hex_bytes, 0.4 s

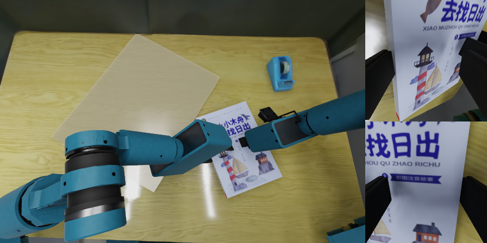R 178 454 85, -22 97 2, 92 20 33, 60. L 81 445 49, 63 77 6, 70 -60 38, 57. Camera 508, 0 96 27, 100 0 0

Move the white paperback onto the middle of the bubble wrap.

A056038A68CD7EA80F2C6A0A6BA67E9307FB7F73BF
